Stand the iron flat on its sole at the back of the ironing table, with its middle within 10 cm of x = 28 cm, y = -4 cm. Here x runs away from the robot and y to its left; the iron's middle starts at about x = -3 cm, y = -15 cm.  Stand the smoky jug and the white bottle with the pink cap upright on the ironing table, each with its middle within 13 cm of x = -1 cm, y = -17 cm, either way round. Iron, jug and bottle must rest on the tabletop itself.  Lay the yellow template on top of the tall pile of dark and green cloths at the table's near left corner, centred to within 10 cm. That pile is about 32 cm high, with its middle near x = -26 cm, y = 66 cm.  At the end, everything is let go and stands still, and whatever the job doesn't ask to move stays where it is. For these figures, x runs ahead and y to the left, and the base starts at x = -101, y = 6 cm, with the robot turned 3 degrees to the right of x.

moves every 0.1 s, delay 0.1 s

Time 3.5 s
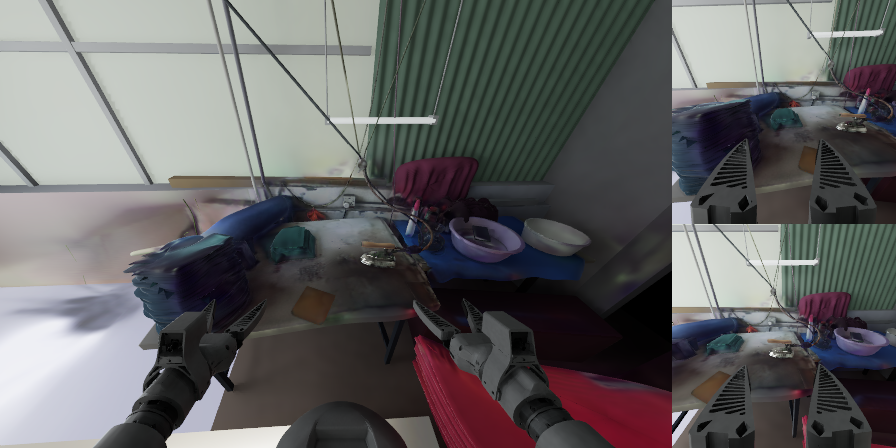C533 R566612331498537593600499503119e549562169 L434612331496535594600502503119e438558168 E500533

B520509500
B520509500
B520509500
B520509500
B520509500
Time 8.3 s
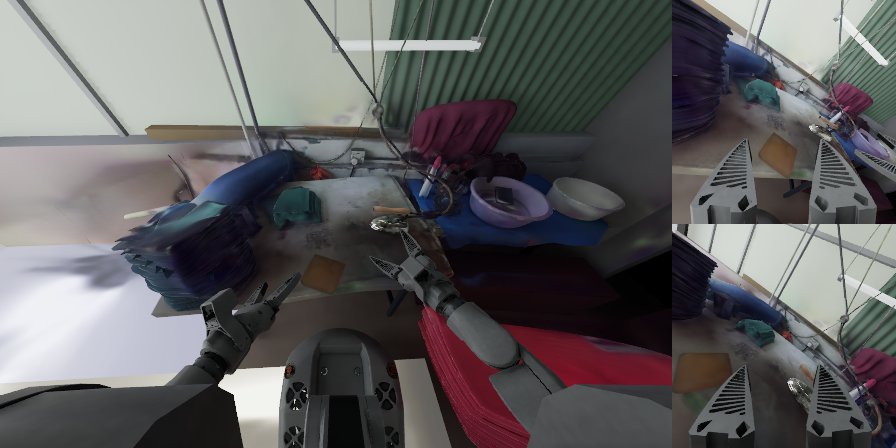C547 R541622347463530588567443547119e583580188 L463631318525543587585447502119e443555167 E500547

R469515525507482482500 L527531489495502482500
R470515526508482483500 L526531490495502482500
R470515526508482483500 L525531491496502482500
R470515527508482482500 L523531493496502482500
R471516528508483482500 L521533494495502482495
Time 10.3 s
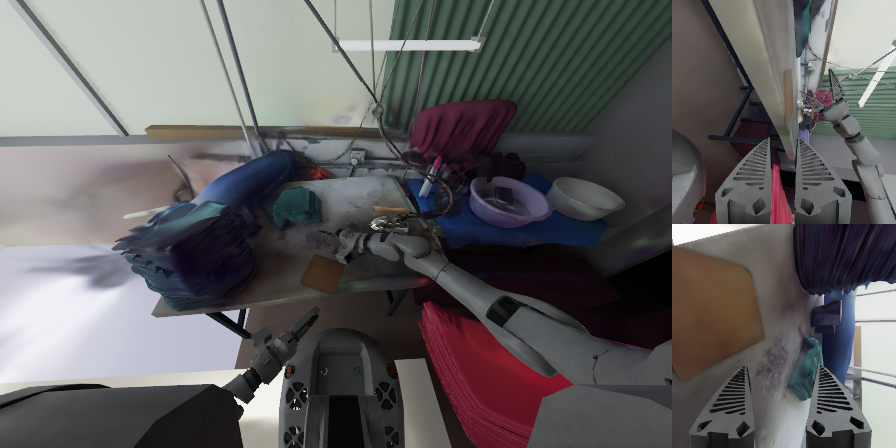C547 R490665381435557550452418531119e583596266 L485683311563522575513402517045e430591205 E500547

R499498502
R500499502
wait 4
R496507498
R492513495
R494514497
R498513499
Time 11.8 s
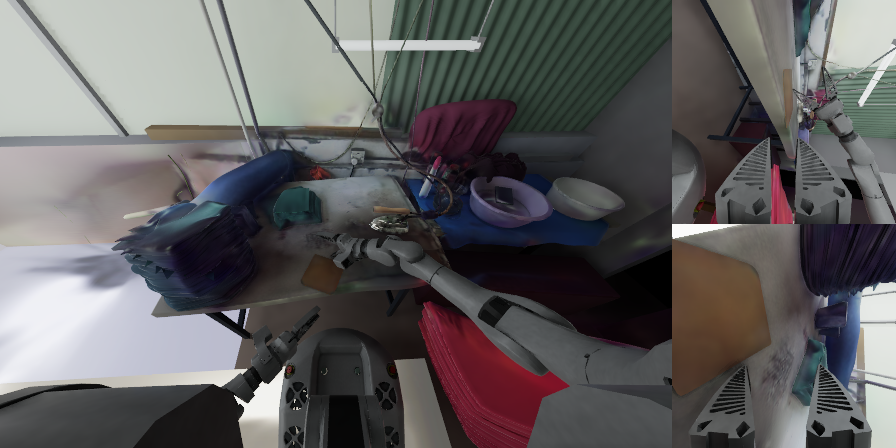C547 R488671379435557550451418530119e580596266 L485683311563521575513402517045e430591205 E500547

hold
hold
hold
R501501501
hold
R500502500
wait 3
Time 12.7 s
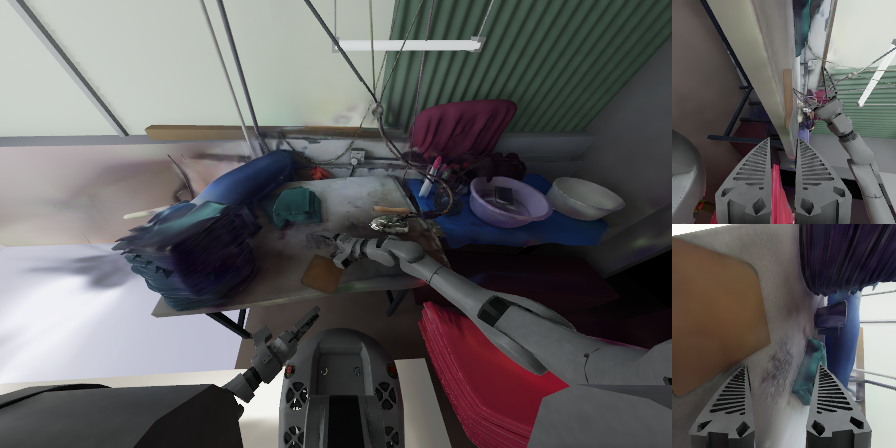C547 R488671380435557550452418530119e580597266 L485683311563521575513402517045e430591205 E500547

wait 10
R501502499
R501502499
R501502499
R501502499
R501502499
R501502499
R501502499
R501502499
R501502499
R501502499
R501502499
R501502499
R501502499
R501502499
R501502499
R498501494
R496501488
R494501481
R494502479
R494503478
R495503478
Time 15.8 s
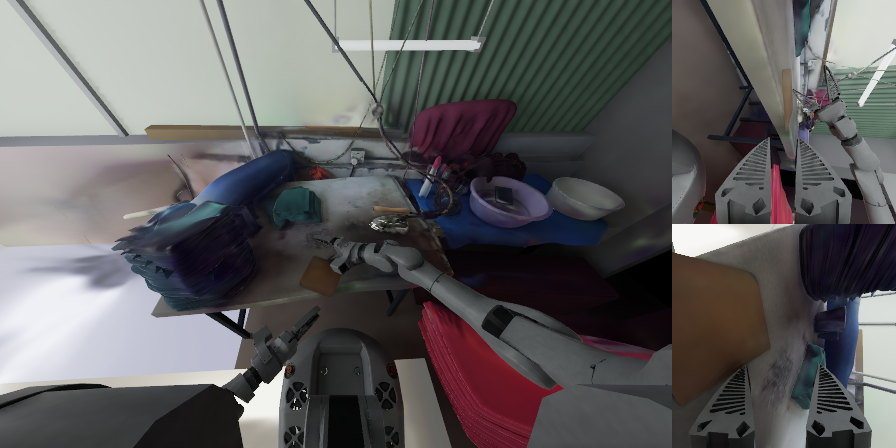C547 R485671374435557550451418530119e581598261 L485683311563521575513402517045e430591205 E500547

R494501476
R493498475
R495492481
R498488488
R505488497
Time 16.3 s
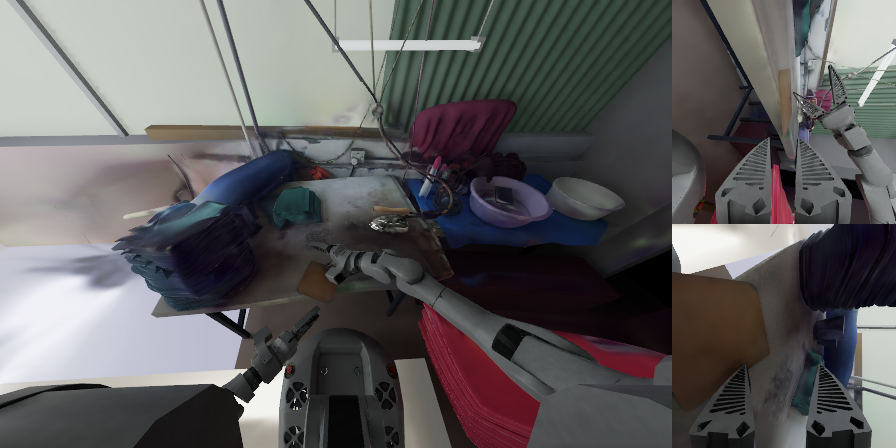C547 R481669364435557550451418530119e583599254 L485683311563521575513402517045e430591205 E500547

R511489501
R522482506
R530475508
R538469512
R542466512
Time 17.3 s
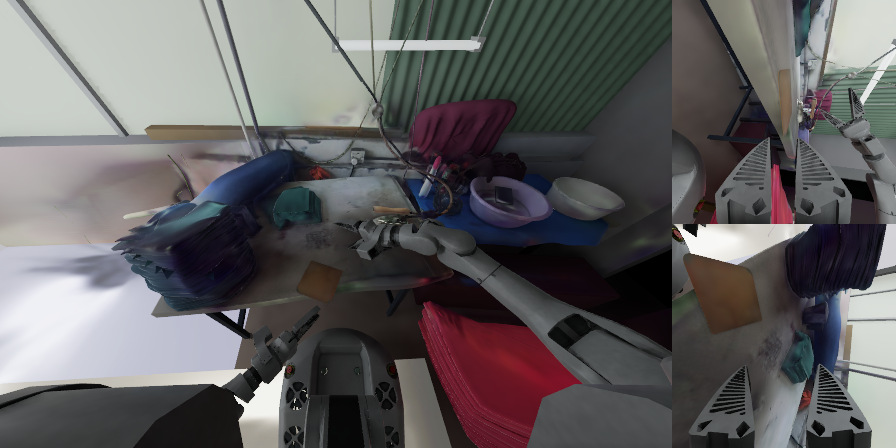C547 R508645373435557550452418531119e601591256 L485683311563521575513402517045e430591205 E500547

R507492503
R503495500
R501497500
R499498499
R499498499
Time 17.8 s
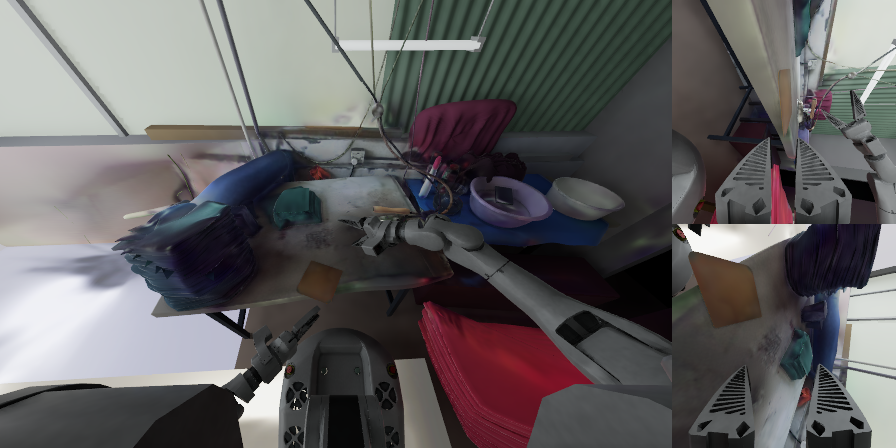C547 R511642374435557550451418530119e603590257 L485683311563521575513402517045e430591205 E500547

R499498499
R499498499
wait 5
L505501508
L510502515500501500500
L514503518
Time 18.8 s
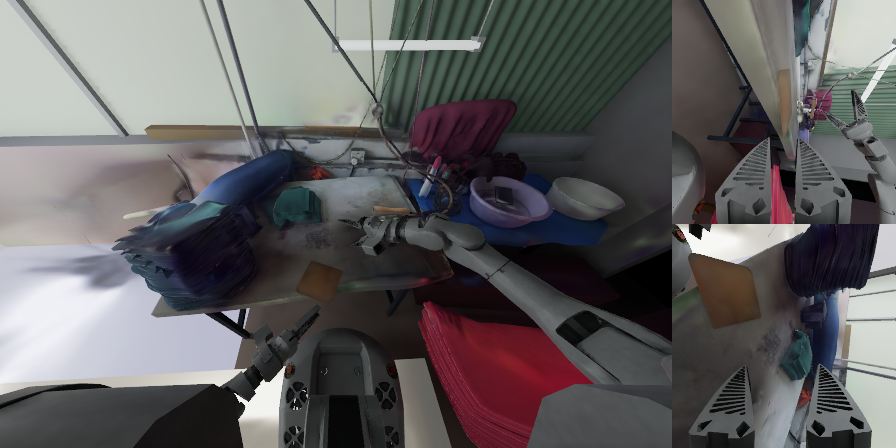C547 R511642374435557550451418530119e603590257 L486683313563521575513402517045e430591206 E500547

L514504518499501500500
L515504518499502500500
L515503519
L514503519
L515503518
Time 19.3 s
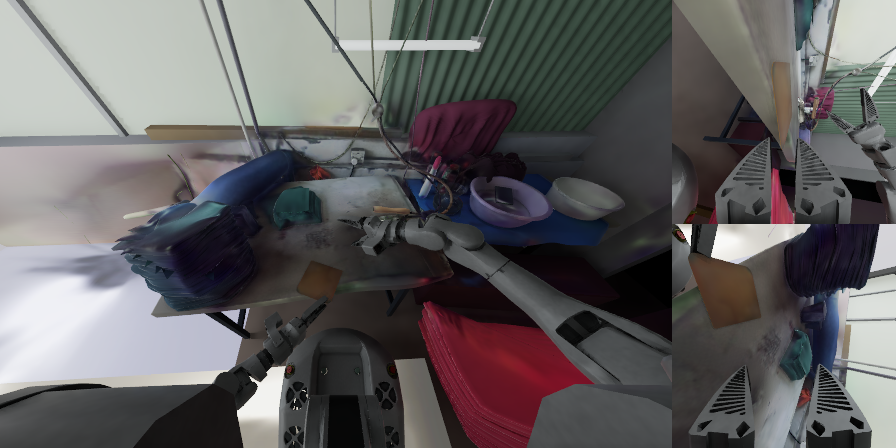C547 R511642374435557550451418530119e603590257 L493684322565522573514402517045e432595212 E500547

L510502511500501500483
L504501504500501500483
L501501500500500500493
L501501500
hold
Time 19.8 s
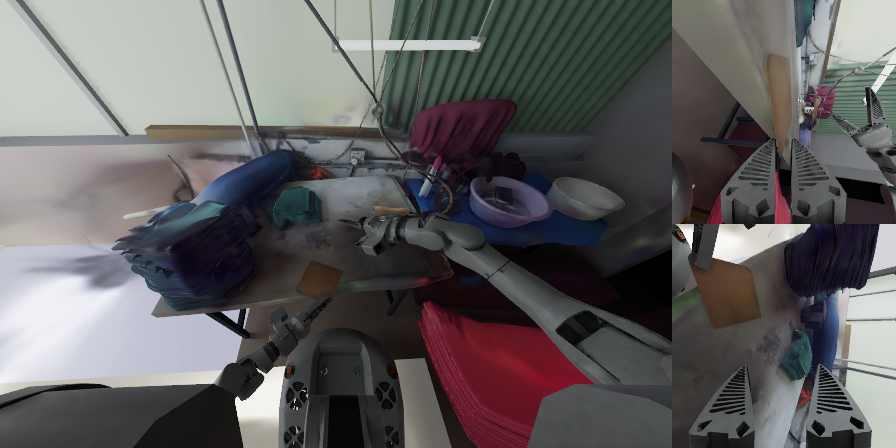C547 R511642374435557550451418530119e603590257 L496685325565522573514402517026e433596216 E500547

hold
L501499500500500500487
L500498500500500500487
L500496499500500500487
L500496498499500500495
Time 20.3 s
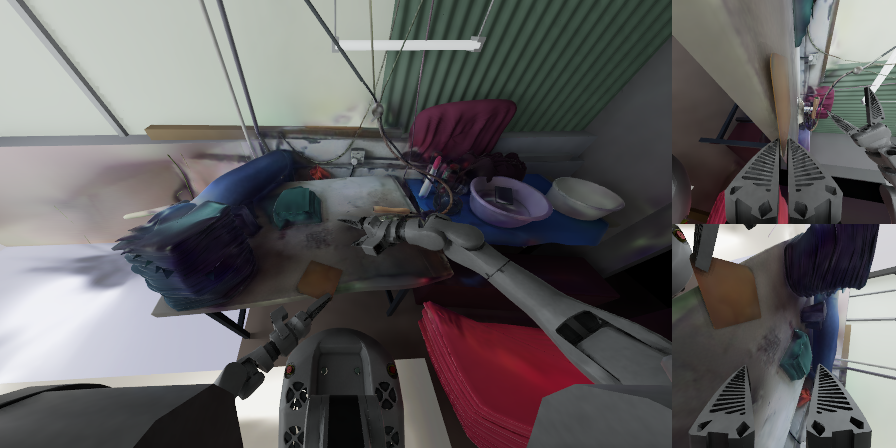C547 R511642374435557550451418530119e603590257 L496684326565521573514402516010e433596215 E500547

L499492498499500500492
L498489499499500500494
L497484501
L497479504
L499467509
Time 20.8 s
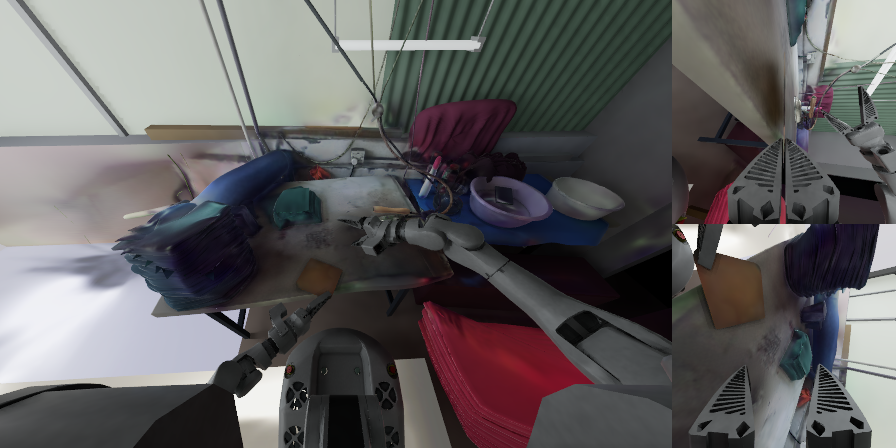C547 R511642374435557550451418530119e603590257 L496678327566522572515402516002e434594211 E500547

L499460512
L500474506
L500491500
hold
hold
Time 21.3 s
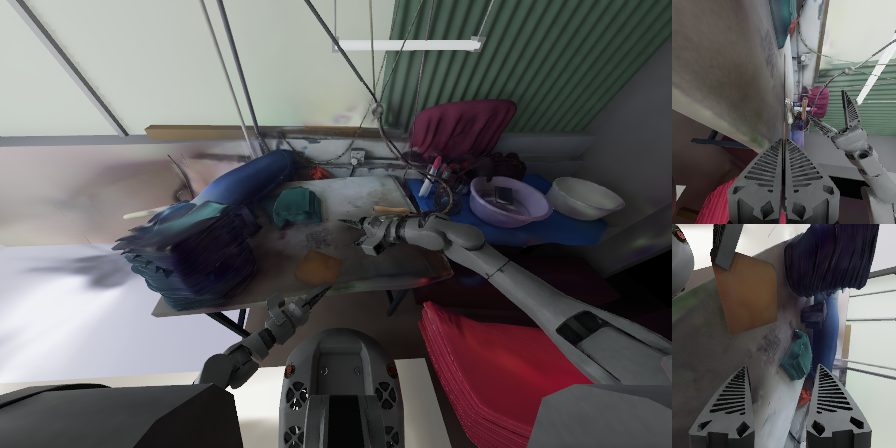C547 R511642374435557550451418530119e603590257 L496666330566522572514402516002e435593206 E500547

hold
hold
hold
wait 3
L498495501500499500498
L496490502500498500498
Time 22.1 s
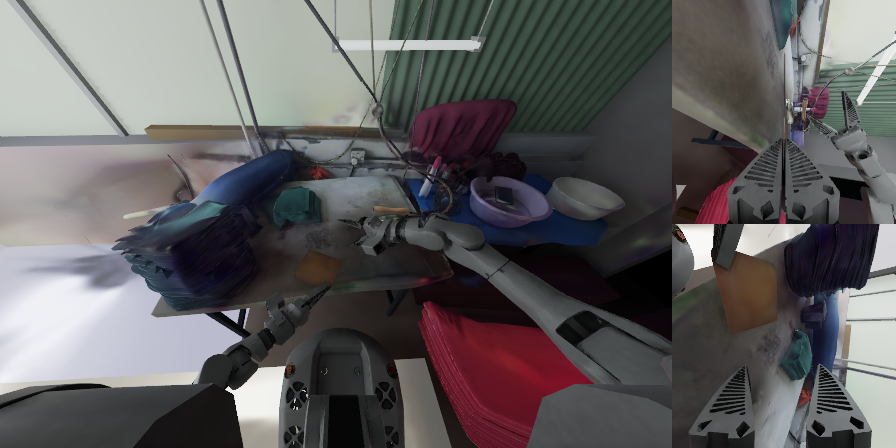C547 R511642374435557550451418530119e603590257 L496666330565522572514402517002e436592204 E500547

L491477503500496500498
L486466505500494500498
L482454506499492501498
L479447506499491501498
L479443506499491501498
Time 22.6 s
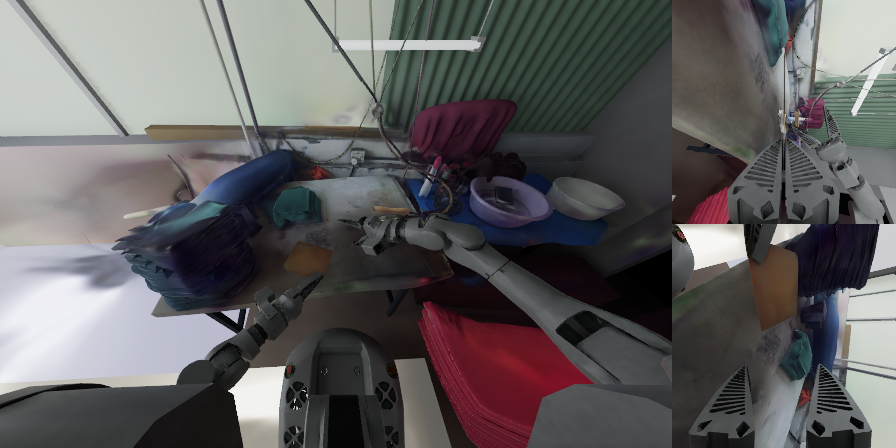C547 R511642374435557550451418530119e603590257 L488650334557523579513403519002e441588195 E500547

L478443506499491501498
L478443507500490501498e509481477
L477444508500490501498e500480478
L474447507498490501498
L474445508499490501498
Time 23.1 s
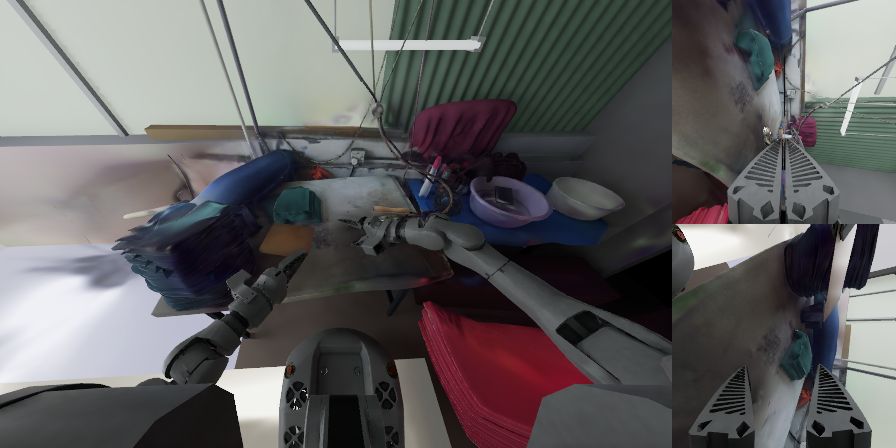C547 R511642374435557550451418530119e603590257 L476621338543525587511403522002e449579184 E500547

L469446509499489502498e496484485
L464449509499487502498e487485486
L459457508499486502498
L453461509499486502498
L444471509499484502498e489497498
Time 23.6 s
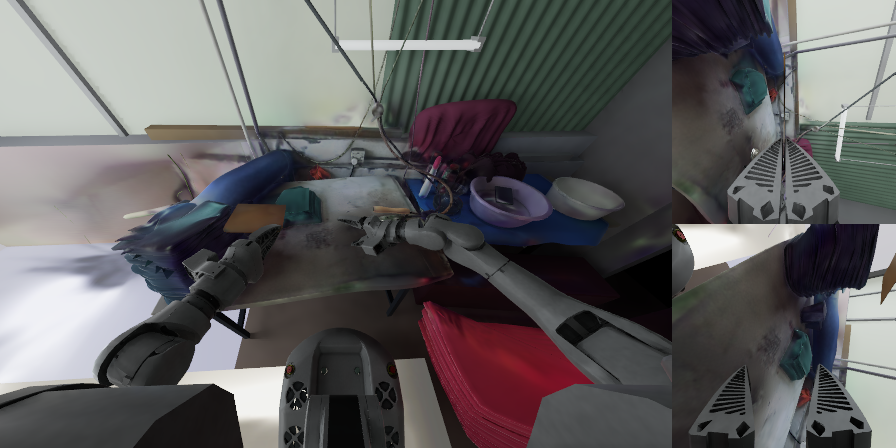C547 R511642374435557550451418530119e603590257 L458596342523528593508404527002e449573178 E500547

L440477510500483501498e483499500
L439491507499483501498
L437498507499484502498
L436502507499484502498e489510510
L436505507499484502498e485511512
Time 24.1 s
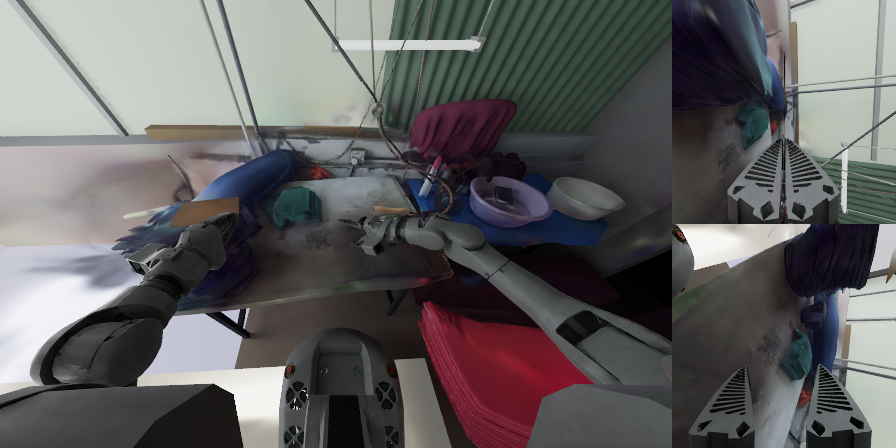C547 R511642374435557550451418530119e603590257 L428590346495530595502405530002e446575180 E500547

L446507506499487502498
L454506506500489502498
L463507505500493501498
L470509504500495501498e483502505
L476512504e480499503
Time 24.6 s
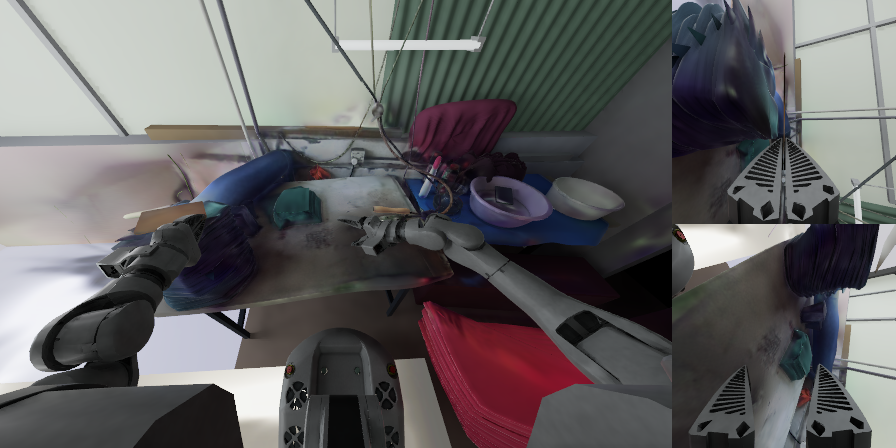C547 R511642374435557550451418530119e603590257 L404594348476531592499405532002e442580185 E500547

L479513504
L482512503
L488508504
L494503503
L498500503
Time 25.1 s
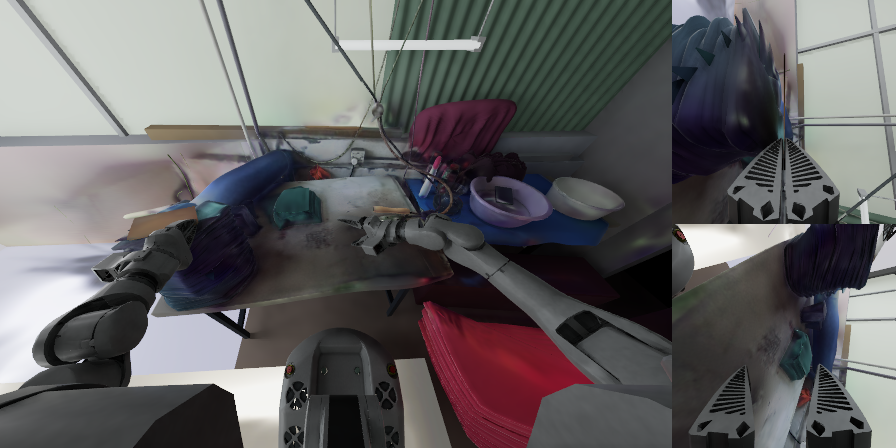C547 R511642374435557550451418530119e603590257 L395600348475532591499405532002e436579186 E500547

L500498503
L500498502
L500498502
L500498502
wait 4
R506500497498503500500 L500500500500500500516
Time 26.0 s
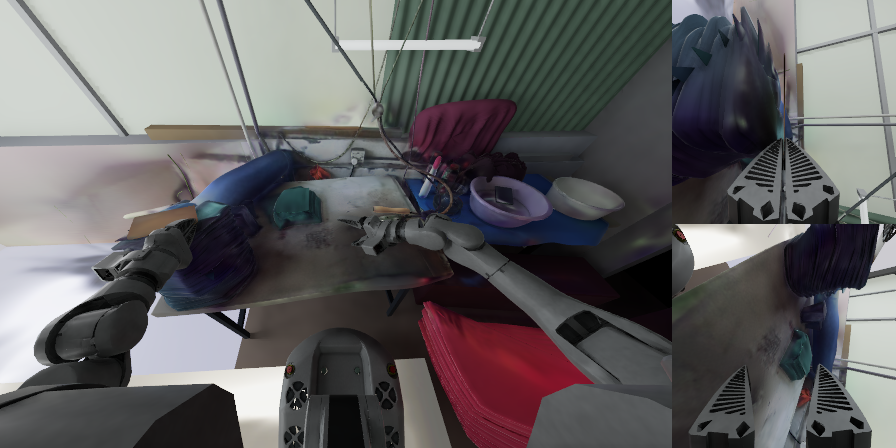C547 R511642374435557550451418530119e603590256 L395599349475531592499405532002e435579186 E500547

R512500495497507500500 L500500500500500500516
R524501488495513499500 L502498493500500500513
R533502481494518498500 L503496487
R541504474492522497500 L505495478
R545506471490524497500 L507494472
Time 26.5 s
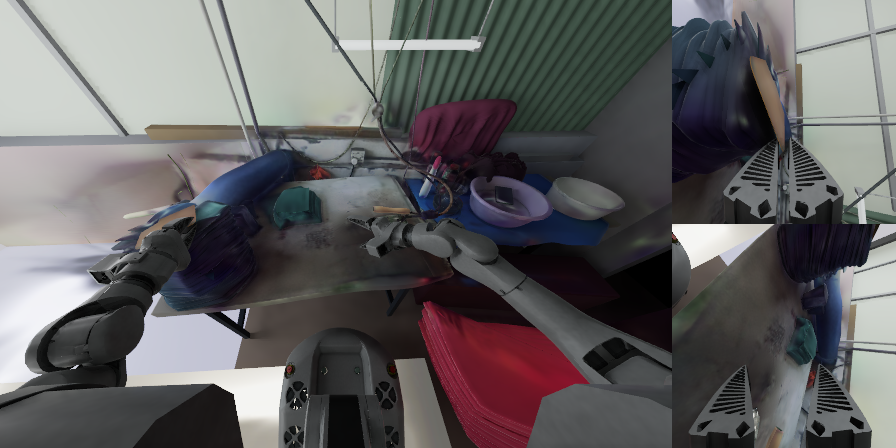C547 R522640371448562559458421545119e605590245 L396598346475530592499405531017e437577183 E500547

R546507471490525497495 L508491471
R546508472491525497495 L509488473
R546509472491525498483 L511479479e502468477
R546510473491526498486 L512473484e496469480
R542510476492524498482 L513470488
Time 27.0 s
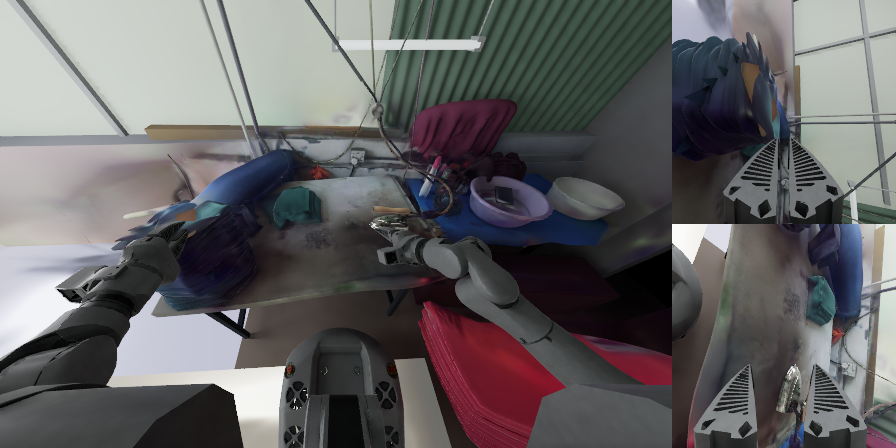C547 R546643358479574564479432571102e603590228 L400589335475530592499405531017e442565172 E500547

R535510479493521499490 L513471489
R528508484495516499489 L506483493
R522506487496513499495e501500503 L501496496e492488495
R514505491497508499495e506498506 L499502498e489489496
R511499499499505499500 L501501499
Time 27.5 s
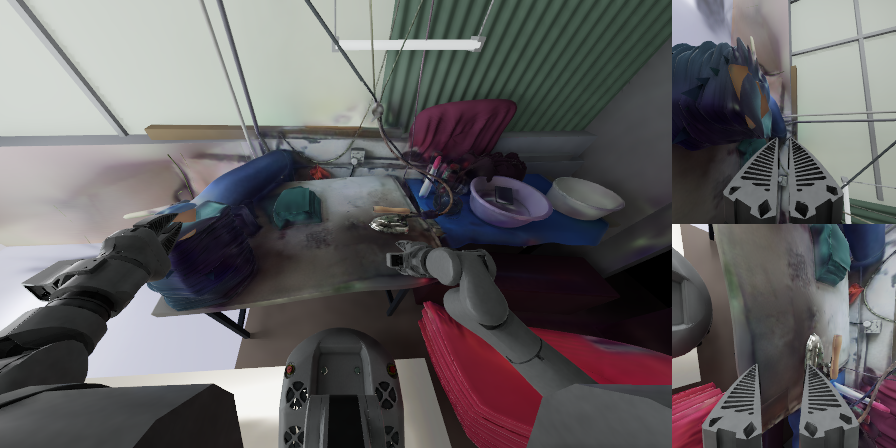C547 R561647349500581559500441581082e598592224 L404580332475531592499405531017e441557168 E500547

R505498501
R501499501
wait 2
R500499502
R500499502
hold
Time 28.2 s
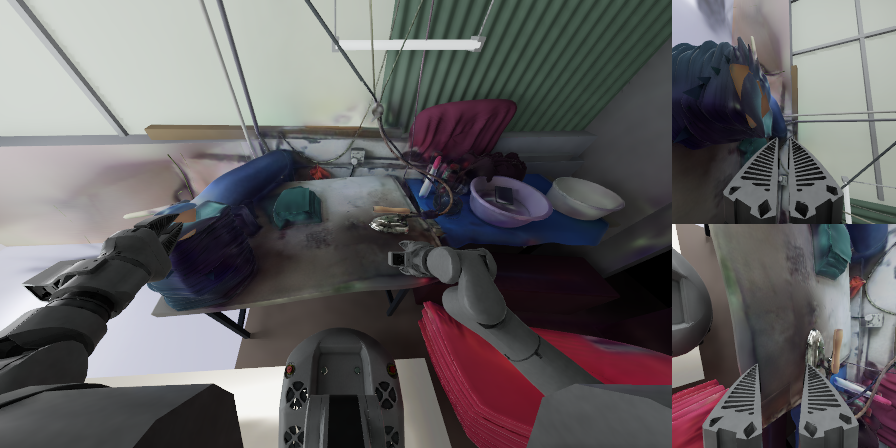C547 R563647349503581559502441581081e599592225 L404580332475531592499405532017e439556168 E500547

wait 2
B506501500
B510500500
B515499500
B519498500
B521498500
B521497500
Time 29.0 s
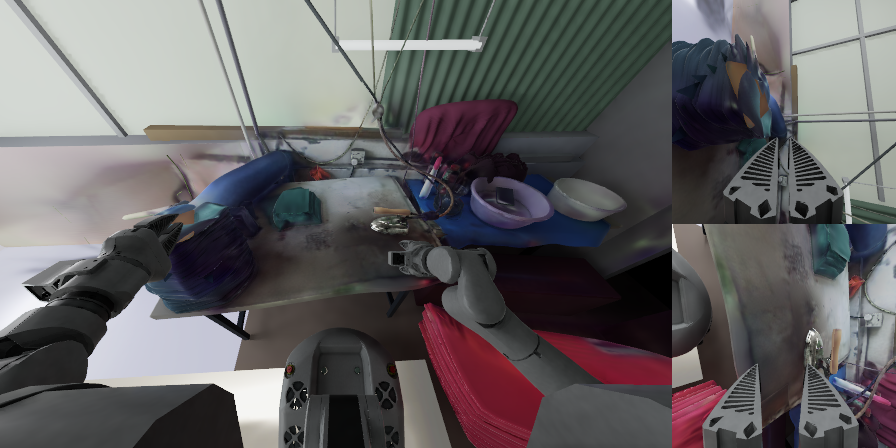C547 R563648349503581559502441581081e598594225 L404581332475531592499405532017e439557168 E500547

B522496500
B521496500
B521495500
B521495500
B521495500
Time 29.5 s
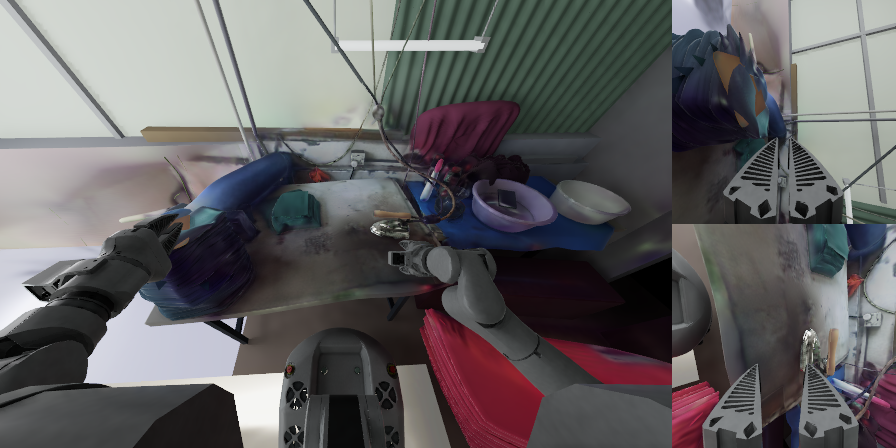C547 R561648349503581559502441581081e596594226 L402581333475531592499405532017e436557169 E500547

B522495500
B522495500
B522495500
B522495500
B521496500
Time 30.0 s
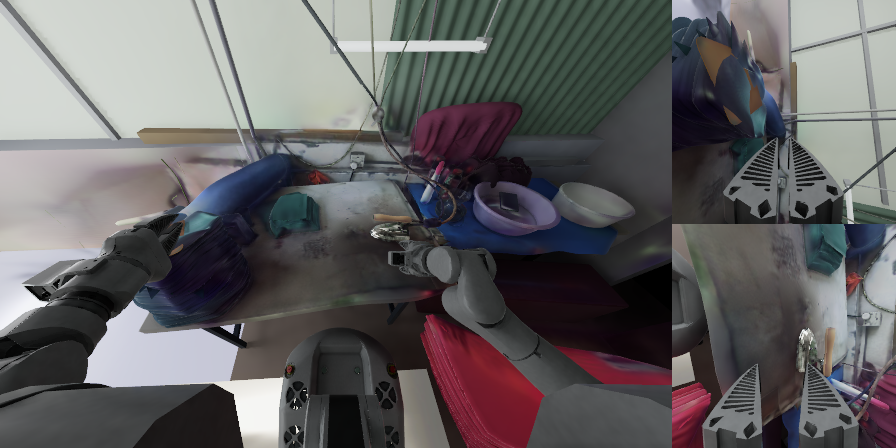C548 R560650349503581559502441581081e596596225 L401583332475531592499405532017e436559168 E500547

B521496500
B521496500
B521495500
B522495500
B522495500
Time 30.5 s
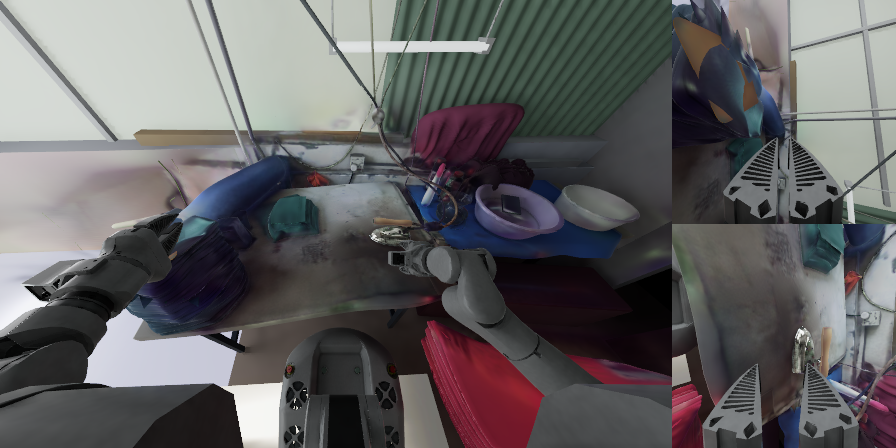C547 R566649348503581559502441581081e602595224 L407582331475531592499405532017e443558167 E500547

B522495500
B522495500
B521495500
B521495500
B521496500
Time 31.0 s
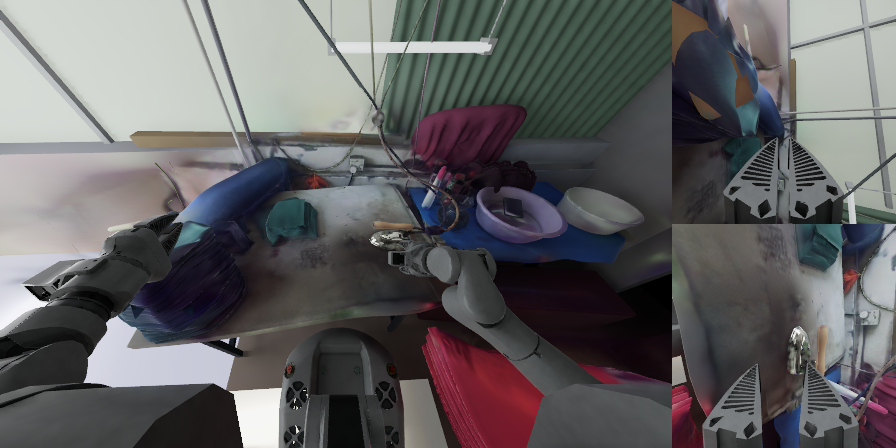C548 R560651349502581559501441581081e596597226 L401584331474531591499405532017e437560167 E500547

B521496500
B522496500
B522495500
B522495500
B521495500
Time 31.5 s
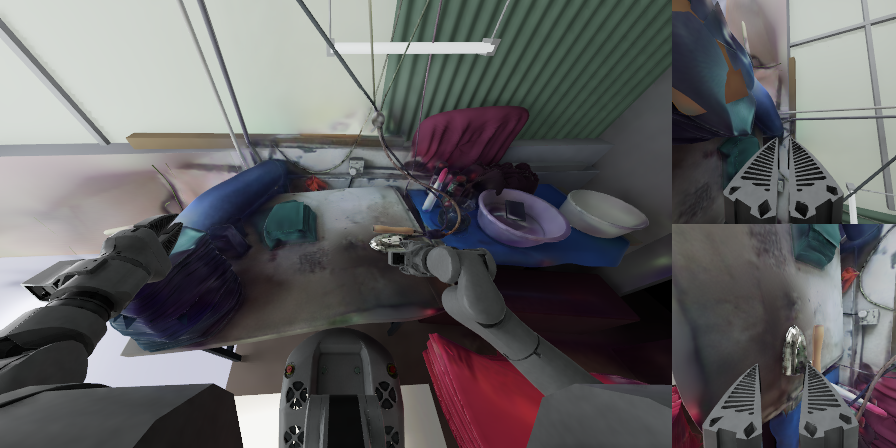C548 R561651347502581559501441581081e598596224 L403584329474531592499405532017e439560165 E500547

B521495500
B521495500
B521496500
B522496500
B522496500
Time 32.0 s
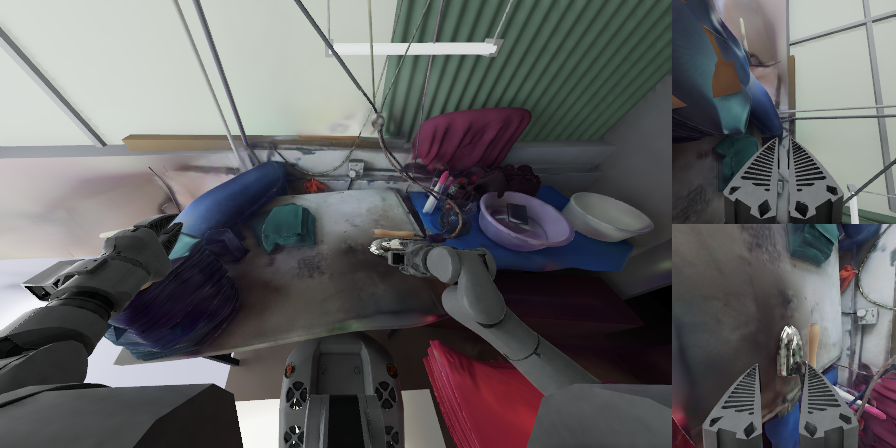C548 R560647347504581559503441581081e593593223 L400580332476531592499405532017e433556167 E500547

B522495500
B522495500
B521495500
B521495500
B521495500
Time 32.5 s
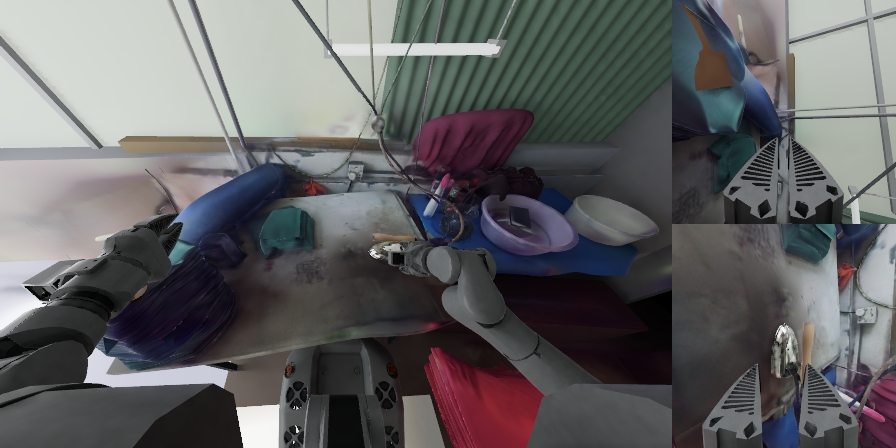C548 R560651346503581559502441581081e595596222 L401584329475531592499405532017e436560165 E500547

B521495500
B521495500
B522496500
B522496500
B522496500
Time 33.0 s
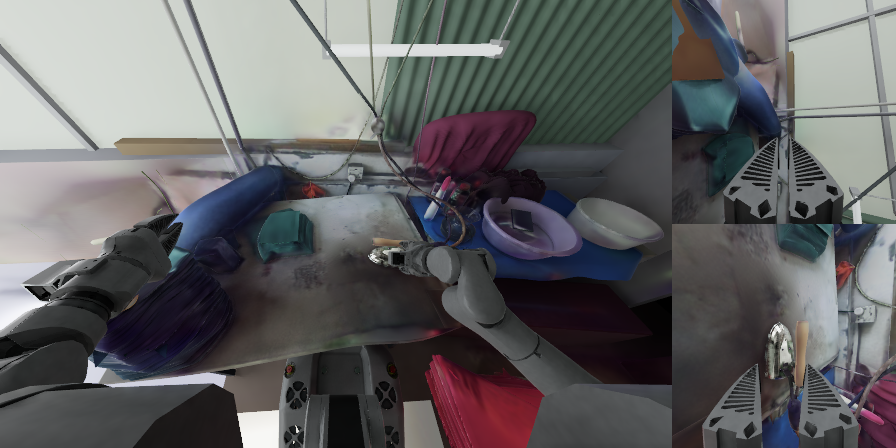C548 R561652348503581559502441581081e596598224 L402586332475531592499405532017e436561168 E500547

B522495500
B521495500
B521495500
B521495500
B521495500
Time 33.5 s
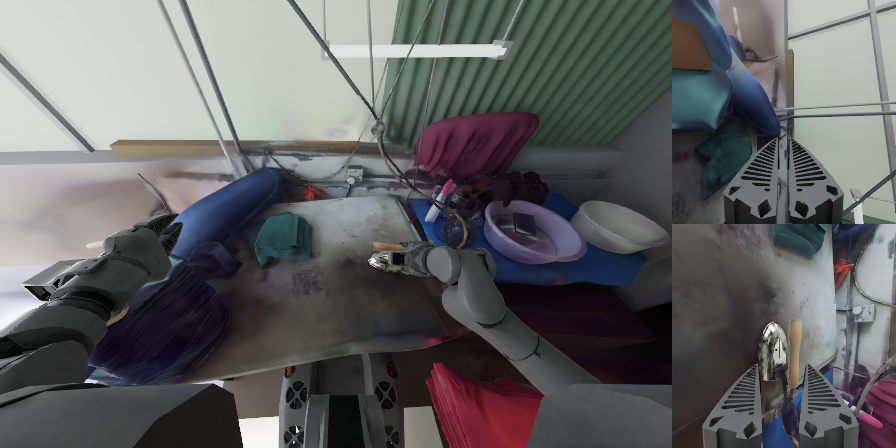C548 R565653350503581559502441581081e601599227 L406586334475531592499405532017e441562169 E500547

B521495500
B522496500
B522496500
B517497500
B512497500
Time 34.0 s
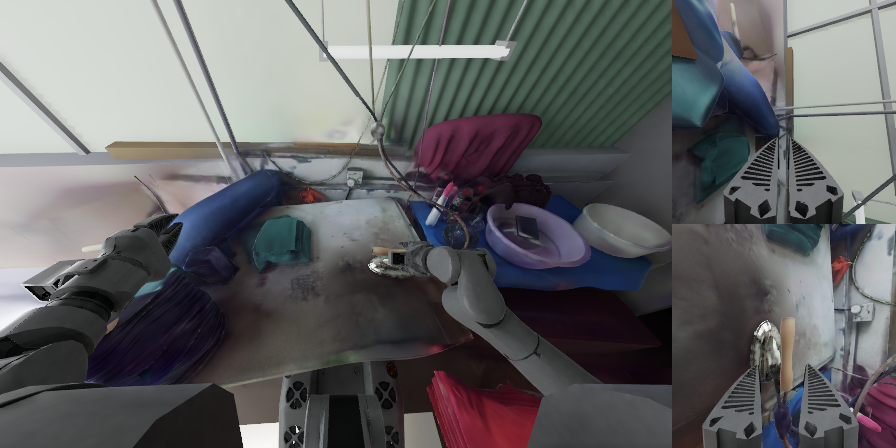C547 R562650353502581559501441581081e598596229 L403583335474531592499405532017e439559171 E500547

B507498500
hold
hold
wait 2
R503506504
R505512509
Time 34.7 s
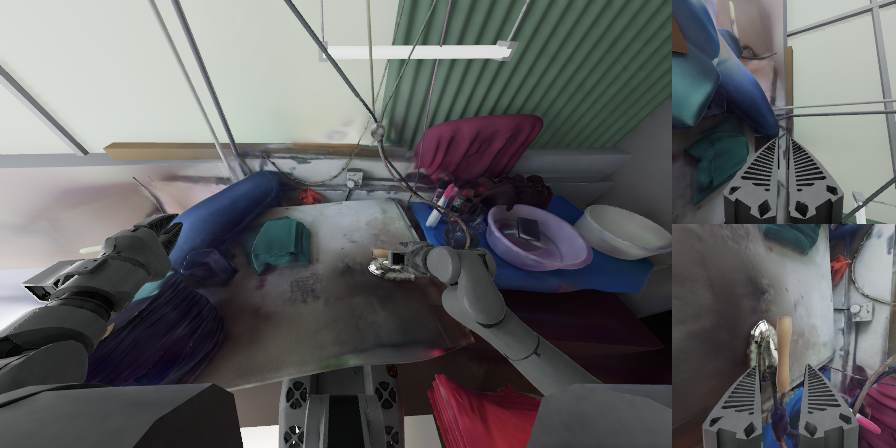C547 R559650348503581559503441581081e593595224 L399583332476531592499405532017e433559168 E500547

R507520517501499500500
R508526522e504500511
R506527521500499500495e502501514
R504523520500499500495
R500516515500499500488
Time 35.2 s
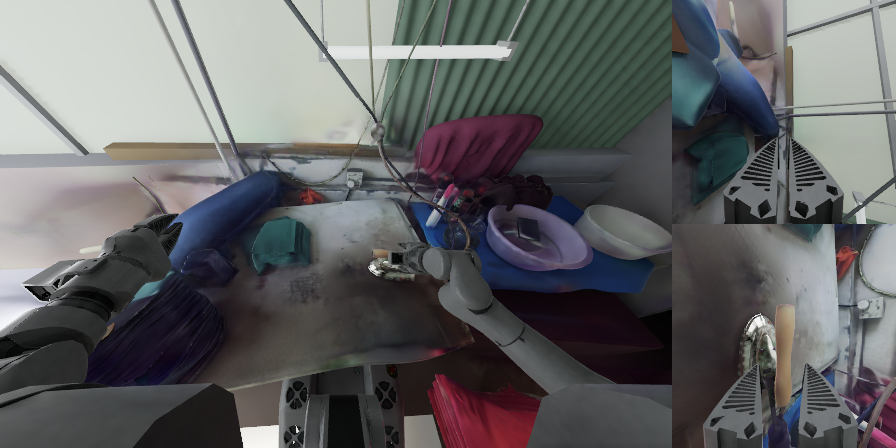C547 R562662356503581559502441581077e593596227 L399583332476531592499405532017e433559168 E500547

R498511510500499500490
R498505505500500500460
R498502502500500500460
R499500501501500500460
R500499501501500500468
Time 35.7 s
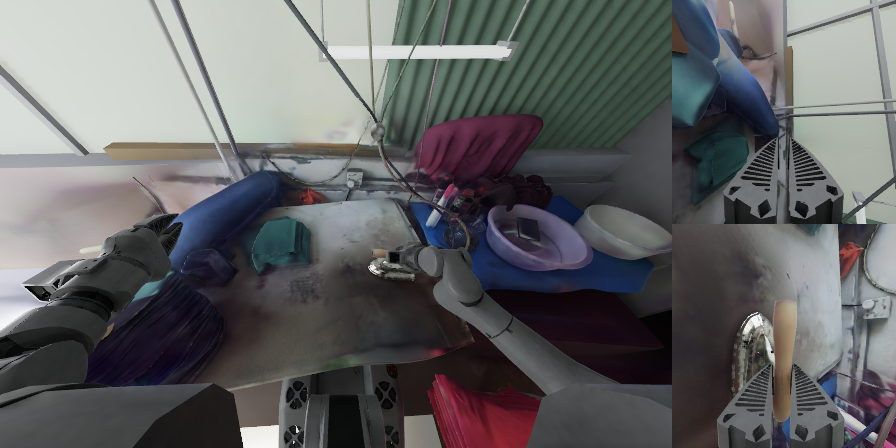C547 R562666359503581559502441581032e591597230 L399583332476531592499405532017e433559168 E500547

R500499501500500500468
R500499501500500500468
R500497500
R500495500
R500488501
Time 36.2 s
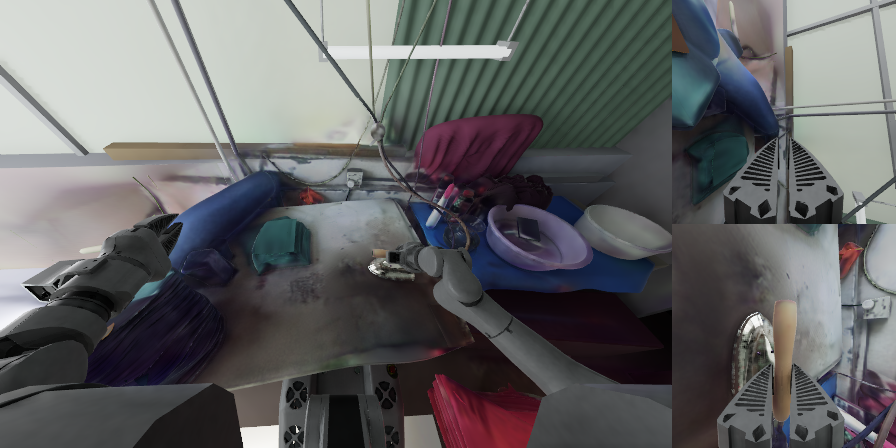C547 R562666359503581559502441581032e591597230 L399583332476531592499405532017e433559168 E500547

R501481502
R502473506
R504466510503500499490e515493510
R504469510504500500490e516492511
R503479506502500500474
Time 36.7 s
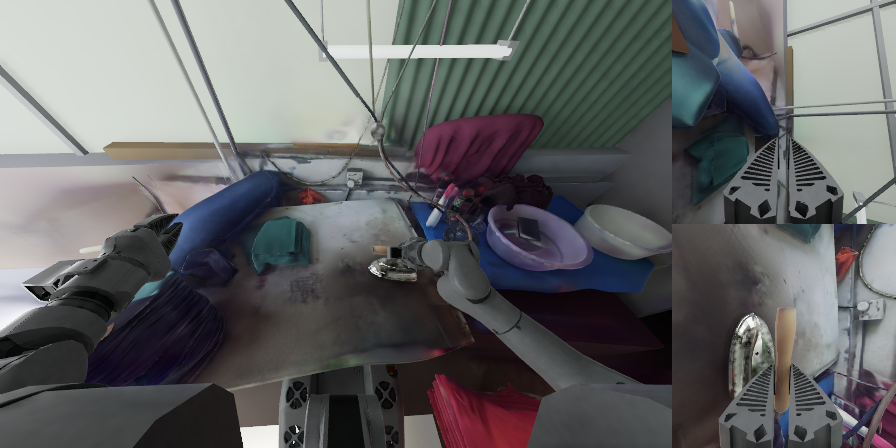C547 R561657358502581558501442581018e594596232 L399583332476531592499405532017e433559168 E500547

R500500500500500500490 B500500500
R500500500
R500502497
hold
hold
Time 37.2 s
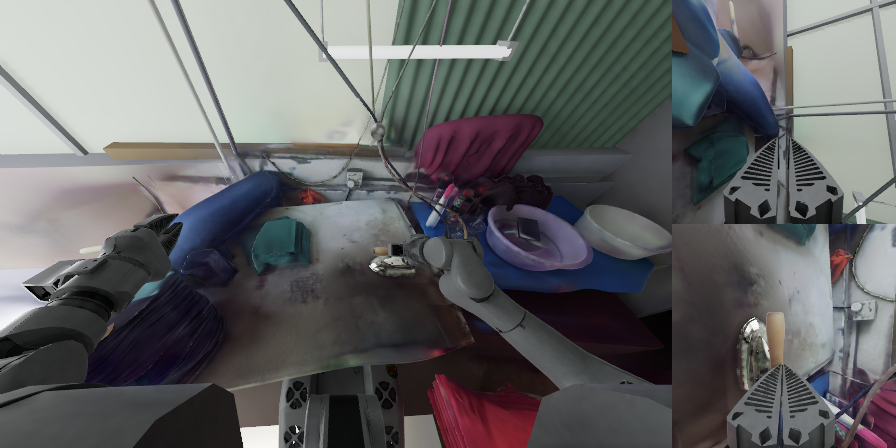C547 R561655359502581559501441581000e596595232 L399583332476531592499405532017e433559168 E500547

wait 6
R500492492499500500523
R501483484499499500523
R505484483500499500540
R506491482500499500540
R503498487500499500540e516488494
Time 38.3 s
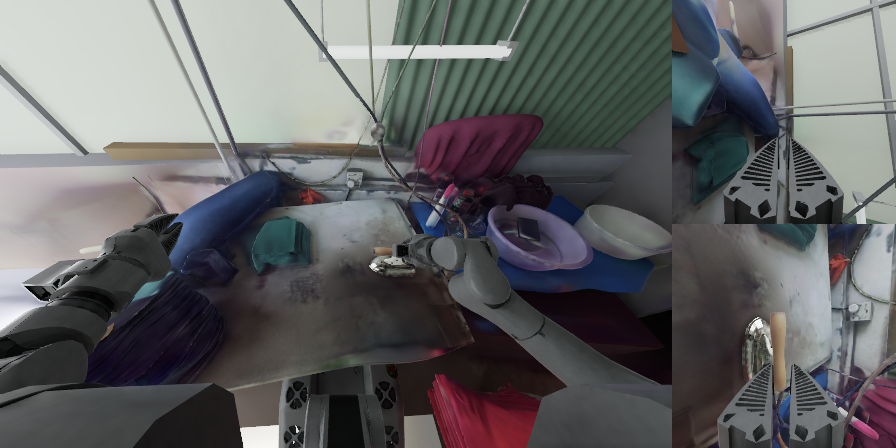C547 R563650354502581559500441581040e599593230 L399583332476531592499405532017e433559168 E500547

R501501494500500500531e512491501
R502501499500500499517
R500499502500500500507
R499499502
hold
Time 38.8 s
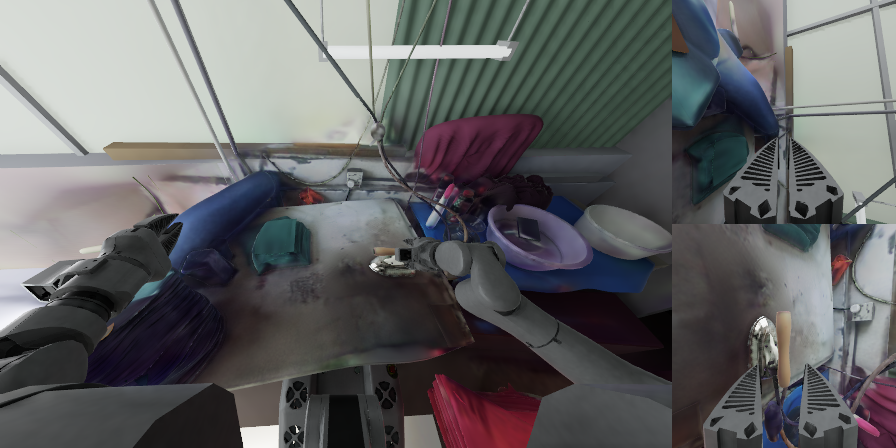C547 R563650351502581558500442581079e603590228 L399583332476531592499405532017e433559168 E500547

hold
hold
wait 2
R500507504
R500513509500498500500
R499521518501497500500
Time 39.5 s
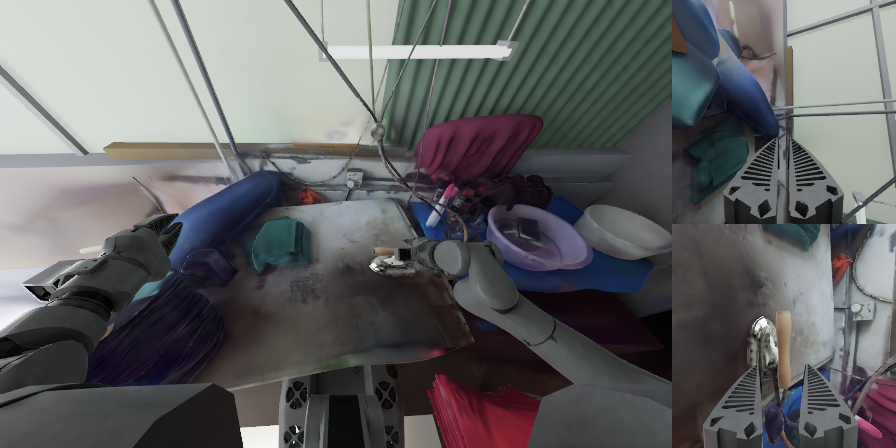C547 R563652352501581558500442581079e602590229 L399583332476531592499405532017e433559168 E500547

R501528523501496500500
R499528522501498500496e494505513
R500524520
R501514517501500500488
R500509513501499500491
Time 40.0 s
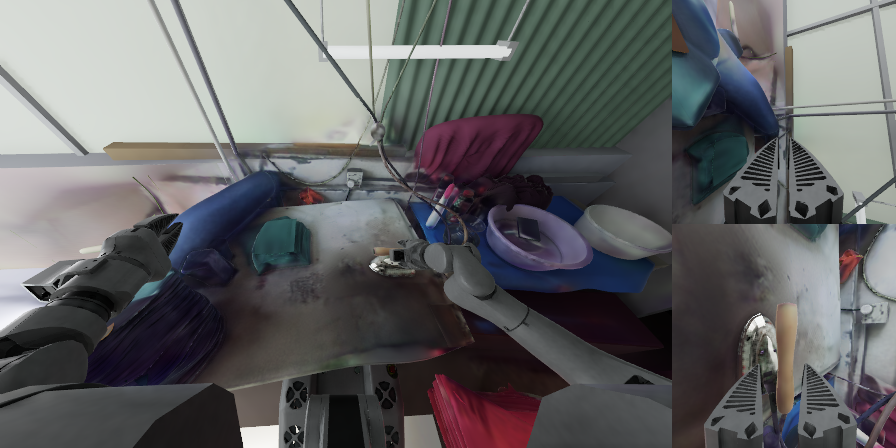C547 R563664361499581559497441581073e600593233 L399583332476531592499405532017e433559168 E500547

R498504507501499500460
R499501503500500500460
R499499501500500500460
R499500500500500500468
R499500500500500500468
